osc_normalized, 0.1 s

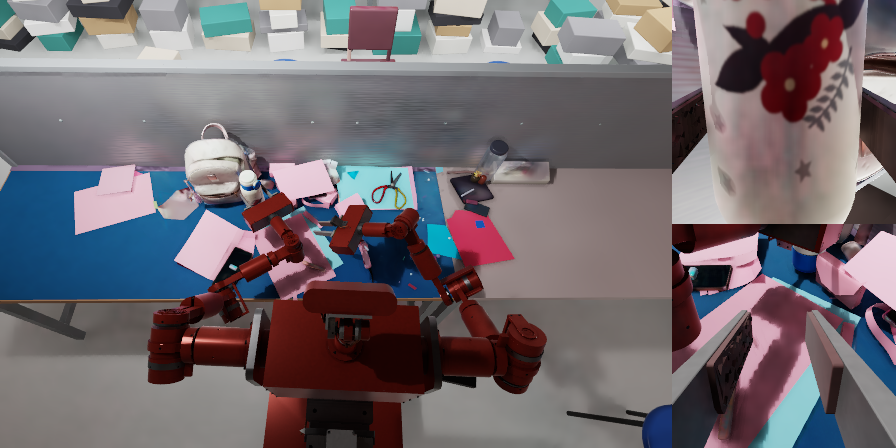R 440 81 176, 30 77 -57, 93 -37 0, 31. L 607 342 129, 77 58 -25, -60 80 1, 75. Camera -156 29 1251, 50 0 -87, 4 -100 2

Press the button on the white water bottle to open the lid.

[0.004, 0.002, 0.006, 0.000, 0.000, 0.000, 0.32, -0.013, -0.007, 0.002, 0.000, 0.000, 0.000, 0.26]
